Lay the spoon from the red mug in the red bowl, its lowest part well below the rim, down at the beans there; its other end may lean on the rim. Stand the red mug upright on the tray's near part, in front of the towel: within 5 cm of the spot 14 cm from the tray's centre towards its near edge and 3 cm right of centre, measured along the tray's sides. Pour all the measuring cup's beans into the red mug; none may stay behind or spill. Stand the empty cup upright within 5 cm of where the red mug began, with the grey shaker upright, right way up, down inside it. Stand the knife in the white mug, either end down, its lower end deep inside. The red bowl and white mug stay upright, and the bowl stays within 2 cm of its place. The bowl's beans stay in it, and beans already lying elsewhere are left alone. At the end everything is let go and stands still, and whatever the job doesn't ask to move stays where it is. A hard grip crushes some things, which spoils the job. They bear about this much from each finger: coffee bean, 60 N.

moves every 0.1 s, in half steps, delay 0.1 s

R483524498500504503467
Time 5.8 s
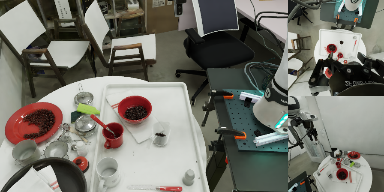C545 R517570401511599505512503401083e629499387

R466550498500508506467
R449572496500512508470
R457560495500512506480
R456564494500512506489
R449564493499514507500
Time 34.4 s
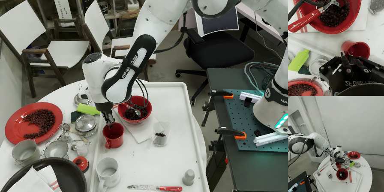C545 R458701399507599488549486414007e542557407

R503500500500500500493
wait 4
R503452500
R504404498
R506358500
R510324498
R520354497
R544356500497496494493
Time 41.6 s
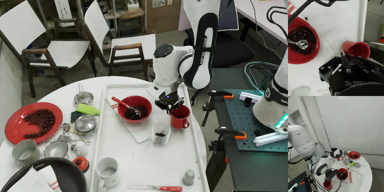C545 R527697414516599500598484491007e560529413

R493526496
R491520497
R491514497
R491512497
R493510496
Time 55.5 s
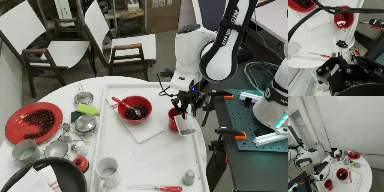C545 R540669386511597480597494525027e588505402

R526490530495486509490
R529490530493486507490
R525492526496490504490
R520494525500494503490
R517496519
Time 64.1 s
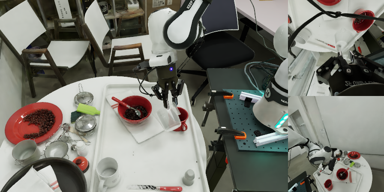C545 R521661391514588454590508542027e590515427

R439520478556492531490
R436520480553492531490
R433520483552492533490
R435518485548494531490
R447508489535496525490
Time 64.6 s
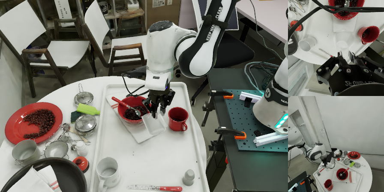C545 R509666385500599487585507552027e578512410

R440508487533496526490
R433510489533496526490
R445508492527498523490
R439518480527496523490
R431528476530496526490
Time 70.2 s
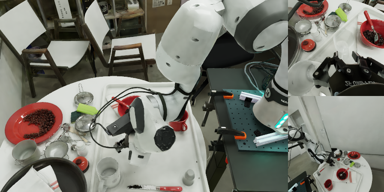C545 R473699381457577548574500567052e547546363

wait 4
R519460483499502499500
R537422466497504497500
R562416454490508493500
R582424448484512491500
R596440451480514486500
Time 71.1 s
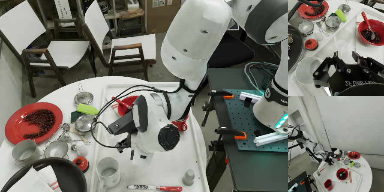C545 R476693377458578546576502565052e550541362

R577462468484512488500
R580476468481512485500
R581486464477514484500
R589490455473516480500
R568490463477512484500
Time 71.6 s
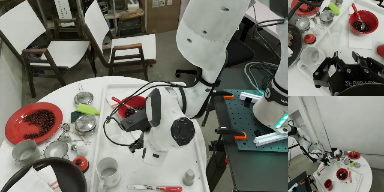C545 R491688370466584542581504558052e557531363

R568486463476512485500
R573486461473514485500
R584486455470516482500
R564484464476514485500
R564482462476514485500
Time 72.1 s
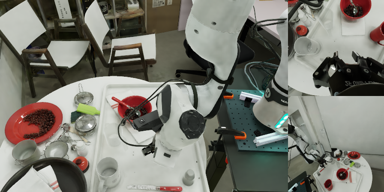C545 R505688363477591533587504549052e560526366

R567482459474514487500
R578482453470516485500
R560484463476512488500
R560482463476512488500
R564482459473514488500
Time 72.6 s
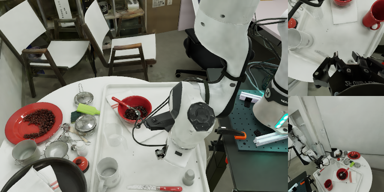C545 R519687357486596523591503540052e562522369

R569482453470514488500
R556482462476512491500
R546482466477512492500
R536482468479512493500
R532482469480512495500
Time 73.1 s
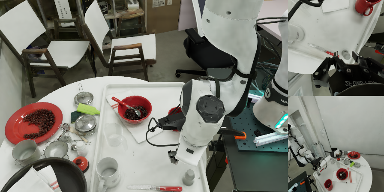C545 R531687351494599513594501533052e564520371

R526482472483510495500
R519484474484510496500
R512484476486508498500
R508484477486508498500
R505486480487508499500
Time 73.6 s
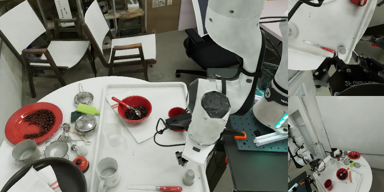C545 R538686348499600507596499529052e564519373

R505486480487506499500
R504486479487506499500
R498486482489506500500
R493486485490506502500
R487486488490504502500
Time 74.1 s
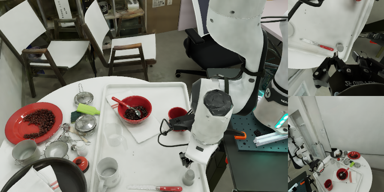C545 R541686346501600503596498527052e565519373

R486486489493504502500
R484486491493504502500
R486486489493504502500
R487488490493502502500
R491492495
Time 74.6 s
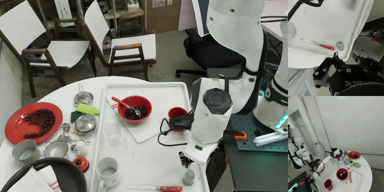C545 R540685345500600501597499524052e565519374

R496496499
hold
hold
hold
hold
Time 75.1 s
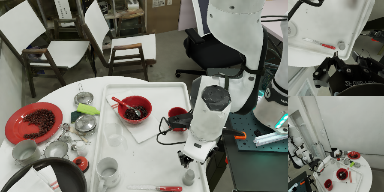C545 R540684345500600500597500525052e565518375

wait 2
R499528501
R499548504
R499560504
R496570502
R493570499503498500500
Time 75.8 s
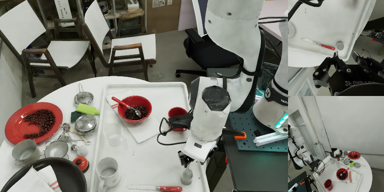C545 R540687345500600499597501525052e564521372

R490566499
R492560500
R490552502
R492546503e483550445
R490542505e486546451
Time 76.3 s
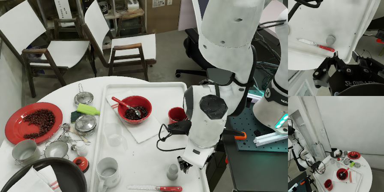C545 R540694345500600498597500525052e560528361

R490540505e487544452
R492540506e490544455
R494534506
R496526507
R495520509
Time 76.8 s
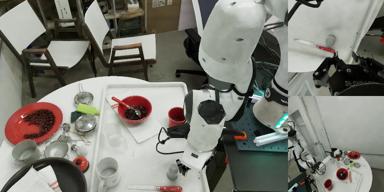C545 R540698344500600498597500525052e559533355

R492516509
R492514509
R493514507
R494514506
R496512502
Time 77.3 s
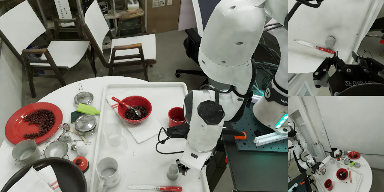C545 R540699345500600499597500525052e559534353

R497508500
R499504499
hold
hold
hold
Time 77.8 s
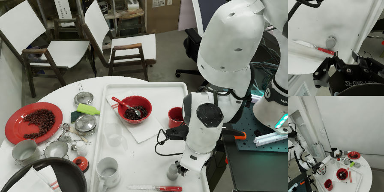C545 R539701345500600500596500526052e559535352

hold
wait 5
R494458503500510500500
R486420506500518500500
R473412513501530499500
R460410528501540501500
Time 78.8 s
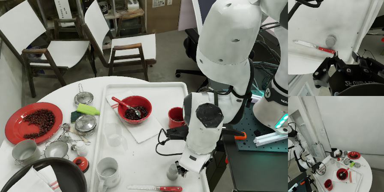C545 R539698343501600499598499520052e558533358

R456426541503544500500
R466448536504546498500
R474464528504542498500
R479474522503536497500
R483478517503532497500
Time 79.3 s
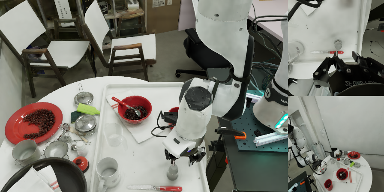C545 R529688348499600498600501490052e560523376

R492482514503522497500
R492484514504518498500
R492484514504518498500
R490482513504520498500
R488482513504520498500
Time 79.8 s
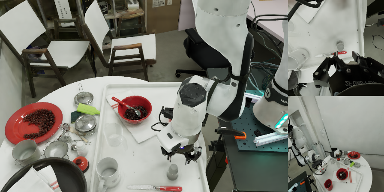C545 R526687349499600498597500475052e561522379

R485480513504520498500
R489484512504514498500
R493486510504508498500
R496488507504504498500
R499490507
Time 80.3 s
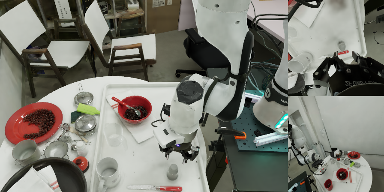C545 R524685350499600498594500466052e561521380

R499490507
R499490507
R497490506
R497494503
R499496501
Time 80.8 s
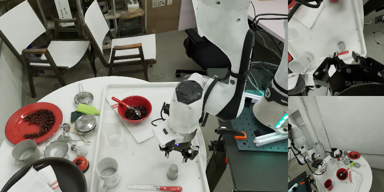C545 R524684351500600500594500465052e562520380

hold
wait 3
R503528500
R504550501
R504560501
R503568494
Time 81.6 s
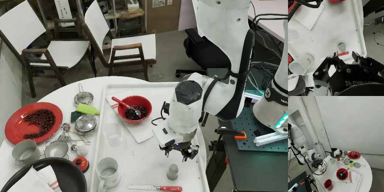C545 R524686352500600501594500465052e562521380

R497568492
R494562492
R493556493
R493548493
R493542493
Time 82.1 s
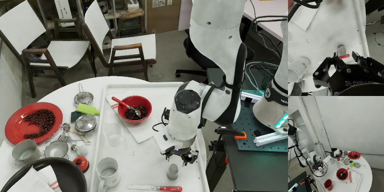C545 R525694352501600501593499464052e557527375

R494538494
R493538496
R494536497
R494532497
R496526496
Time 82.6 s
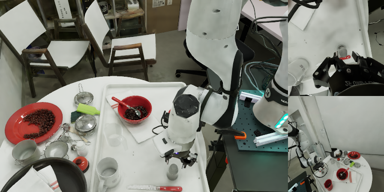C545 R525698352501600501593499464052e554531372

R496520496
R496516496
R496514496
R496514496
R497514497
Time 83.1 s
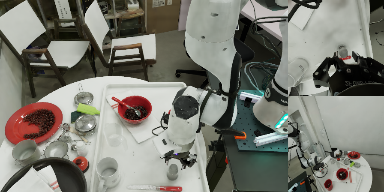C545 R525699352501600501594500465052e553532371

R499512499
R499508499
hold
hold
hold
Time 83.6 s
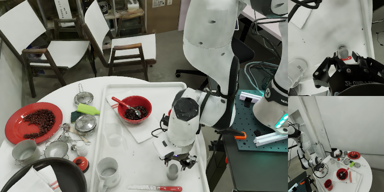C545 R525701351500600500594500466052e552534370

R500496500
R501496501
R501496501
R501496501
R501496501
R501496501
R501496501
R501496501500502500460
R501496501500500500460
R501496501500500500460
R501496501500500500461
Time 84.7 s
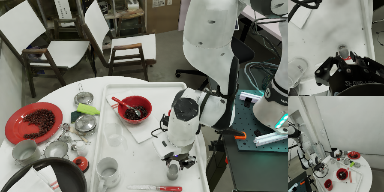C545 R525701351500600500594500465036e552534370

R501496501500500500467
R501496501500500500467
R501496501500500500467
hold
hold
hold
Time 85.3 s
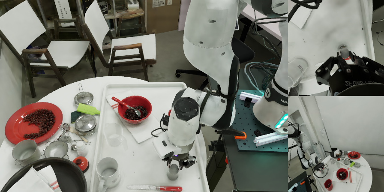C545 R525701351500600500594500465033e552534370

hold
R499456501
R494410503500502500490
R474378519501508499490
R452360539501514499490
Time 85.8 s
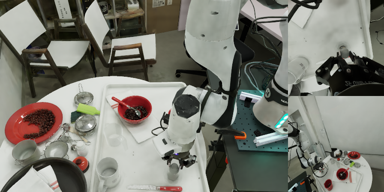C545 R524696350500600499593500464033e555530374

R435386557501518499490
R432422563503520497490
R435456557501520496490
R458484529500514494490
R450494521497514494490
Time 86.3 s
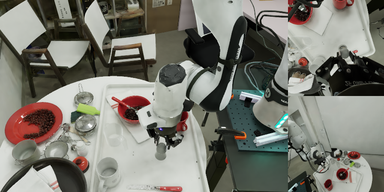C545 R511678361498600501588502452033e565518389

R438498524497516494490
R423498532498520496490
R435502522498516496490
R433506522497516494490
R430510522494518494490
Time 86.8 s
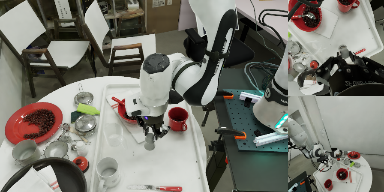C545 R501674369498600502582503442033e565518393

R419508528494520494490
R434512517494514494490
R430512519494516494490
R427512519493518493490
R416510525493522493490
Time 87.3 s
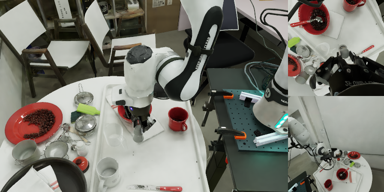C545 R490672377498600503574504433033e563520396

R433512516494516494490
R428514517493516496490
R427514519493518496490
R423514523493520493490
R431514520494518494490
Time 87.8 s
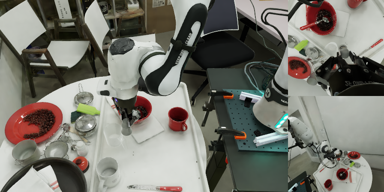C545 R478671384498600503566503425033e560523398

R438522516494516494490
R448528508494514494490
R455530507494512494490
R459530502494512494490
R465530500494510494490
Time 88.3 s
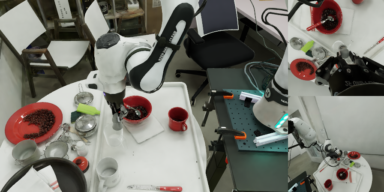C545 R469671390498600503560503420033e557527400

R469528498494510494490
R473526496494510494490
R473526496493510496490
R473524496494508497490
R479524493496508496490
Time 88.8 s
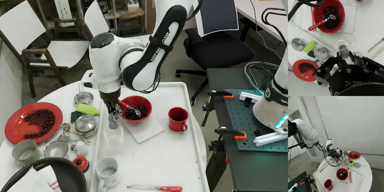C545 R465672392499600502557503418033e555530401

R484522491494506494490
R488520489494506494490
R491520486494504494490
R491520486496504496490
R491520486496504496490
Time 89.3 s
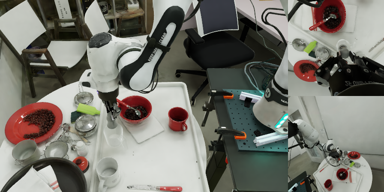C545 R464672393499600502556502417033e554531401

R491518486496502496490
R493512487
R495506490
R497500494
R500496497
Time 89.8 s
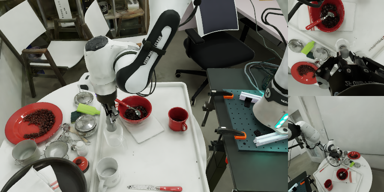C545 R463675391501600500554500416033e552534401

R503494500
R504496501
R504496501
R504496501
R504496501
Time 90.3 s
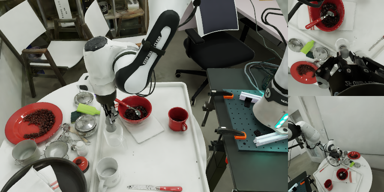C545 R462675391501600500554500416033e551534401

R504496501
R504496501
R504496501
R510522501
R516550501
R513578501
R506594503
R494586503
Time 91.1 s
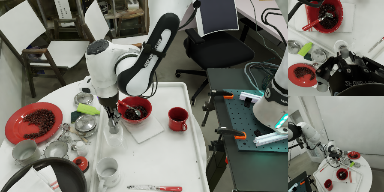C545 R465680390503600499555498416033e551536402

R487580502502500507490
R480568503502500507490
R476560505504500507490
R476554505504500507490
R476544505504500507490
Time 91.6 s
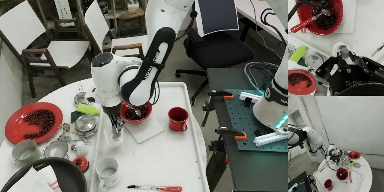C545 R467691390503600498554497416033e547543402

R479540505504500507490
R479538505504500507490
R480538506504500507490
R482538505504500507490
R482538505506500506490
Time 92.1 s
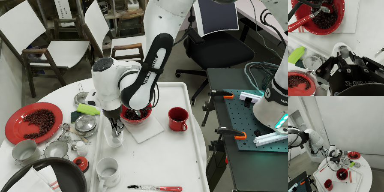C545 R467695390503600498554497416033e545546402

R482536505506500506490
R480530503506500506490
R480524503504500507490
R482520505504500507490
R483518506504500507490
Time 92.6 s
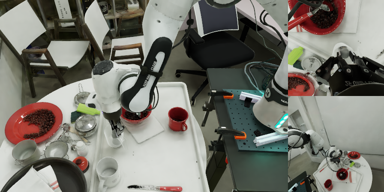C545 R466698390503600498554497416033e544548401

R483518506504500507490
R483518506504500507490
R487516505
R490512502
R494506500
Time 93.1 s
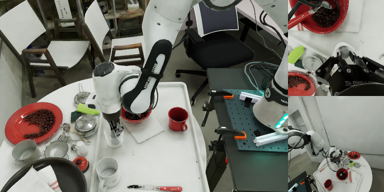C545 R465699391500600500555499416033e543549401

hold
hold
hold
hold
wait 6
R503498500499500499514
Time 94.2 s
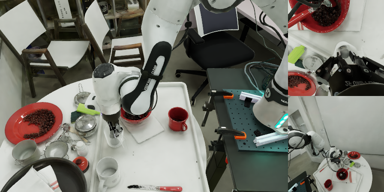C545 R464700391500600500554500416033e543550401

R503498500499500499506
R503498500499500499506
hold
hold
hold
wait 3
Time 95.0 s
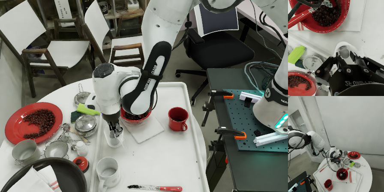C545 R464700391500600500554500416038e543550401

R503498497
R503500497
R503500497
hold
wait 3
R500480500
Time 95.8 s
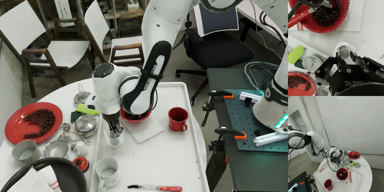C545 R464700391500600500554500416038e543550402

R500460500
R500438500
R503422500
R515392493501504499500
R529368484501506499500
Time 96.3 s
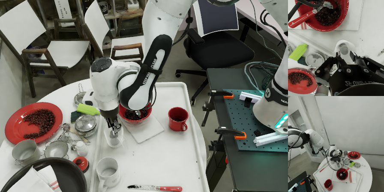C545 R463693391500600499554499416038e545546402

R553396465501512499500
R571430449503518500500
R586468438503524500500
R572492447503522500500
R565502446501524501500
